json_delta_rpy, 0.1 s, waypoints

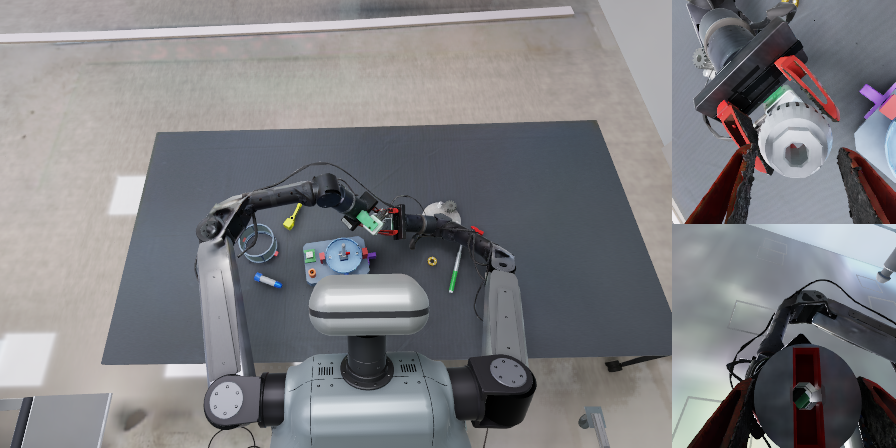R 466 -75 189, -7 92 38, -96 3 -27, 48. L 462 -56 221, 3 -53 -85, -60 66 -44, 43. Camera 23 44 1189, 40 1 -92, -3 -100 -2

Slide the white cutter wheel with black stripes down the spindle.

{"right": {"position": {"x": 0.0, "y": -0.2, "z": 0.0}, "rotation": {"roll": -0.1, "pitch": -0.5, "yaw": 0.1}, "grip": 0.05}, "left": {"position": {"x": -0.4, "y": -1.4, "z": -0.5}, "rotation": {"roll": -0.5, "pitch": -0.2, "yaw": -0.2}, "grip": 0.48}}
